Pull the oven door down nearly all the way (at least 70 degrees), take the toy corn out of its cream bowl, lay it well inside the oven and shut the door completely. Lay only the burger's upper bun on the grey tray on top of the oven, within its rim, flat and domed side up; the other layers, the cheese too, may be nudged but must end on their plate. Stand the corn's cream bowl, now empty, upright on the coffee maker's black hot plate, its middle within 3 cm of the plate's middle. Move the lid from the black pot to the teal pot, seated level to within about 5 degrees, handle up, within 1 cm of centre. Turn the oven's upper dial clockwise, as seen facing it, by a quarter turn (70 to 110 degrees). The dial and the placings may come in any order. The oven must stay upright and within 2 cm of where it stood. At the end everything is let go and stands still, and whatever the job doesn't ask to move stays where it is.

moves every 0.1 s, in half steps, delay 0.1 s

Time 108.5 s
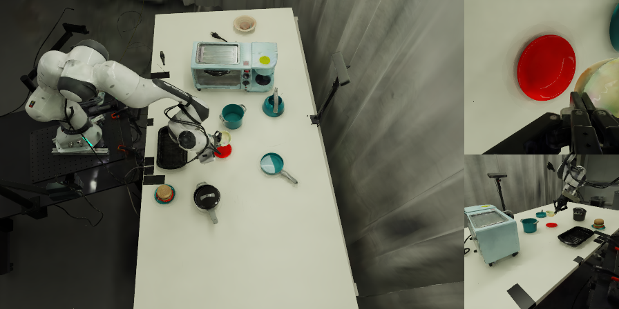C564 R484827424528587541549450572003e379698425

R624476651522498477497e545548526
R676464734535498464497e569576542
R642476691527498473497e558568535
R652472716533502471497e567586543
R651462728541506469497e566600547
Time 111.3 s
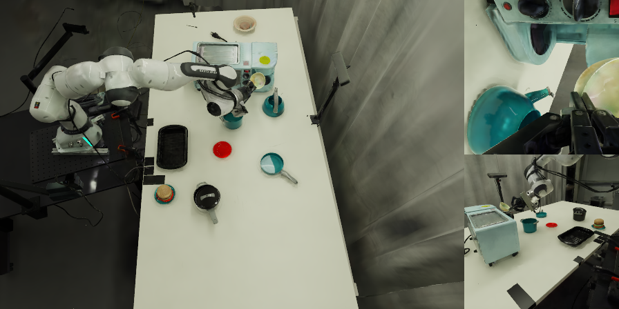C564 R528815501553547571529412537003e397726442

R526588553
R530584558
R535580561
R535568554
R535554561
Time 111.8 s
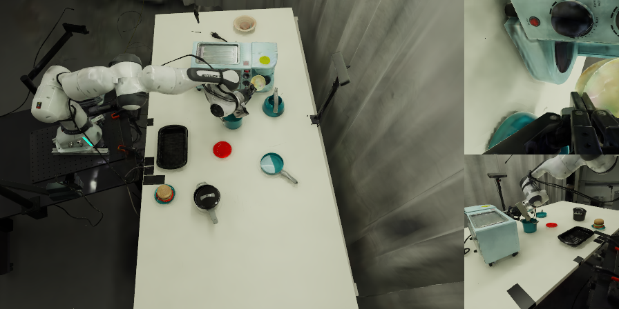C564 R531830511553546571529411536003e400741448

R533540563
R532526557
R527520555
R522516548
R519514542
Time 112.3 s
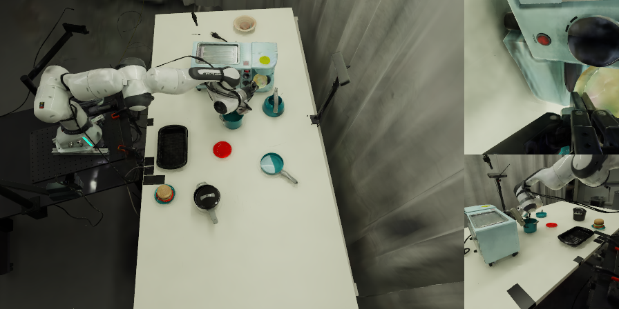C564 R534836520554546571528411536003e400754456

R514514533
R511512530
R508512527
R506512527
R504510528
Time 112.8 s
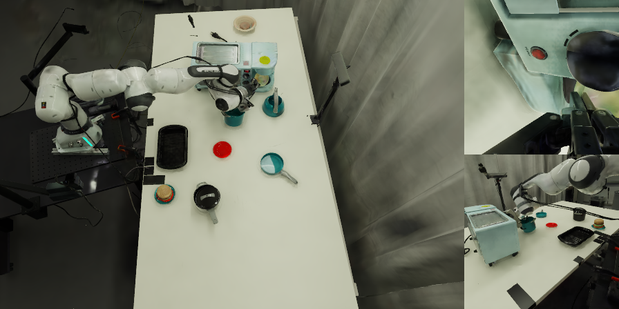C564 R536837525554546571528411536003e398761461

R502510529
R501508525
R500508521
R498506515
R498504513
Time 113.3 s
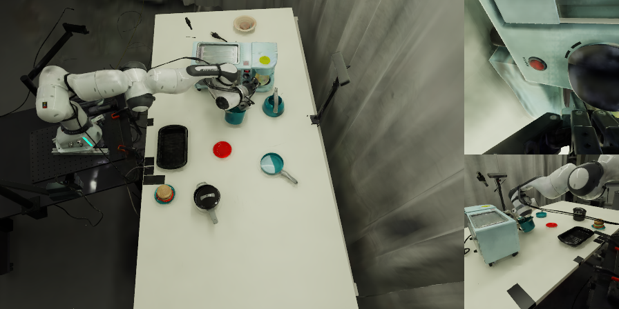C564 R537838527555545570528411536003e397766463

R497502511
R497502511
R495502512
R495502512
R497502505
